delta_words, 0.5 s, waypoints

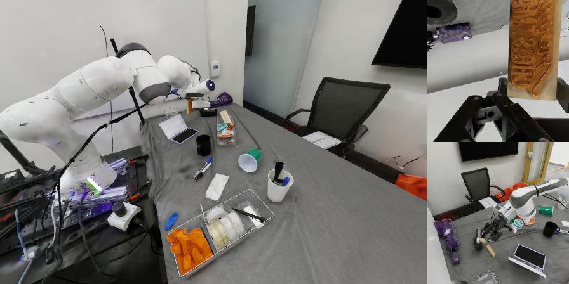R -205 375 1171, -51 45 73, -86 -24 -45, 54. Camera 553, -4 57 82, 100 6 0

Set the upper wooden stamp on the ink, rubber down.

R left 53 down 47 away 29 tipaway 14 ccw 8 tipright 8 close 40
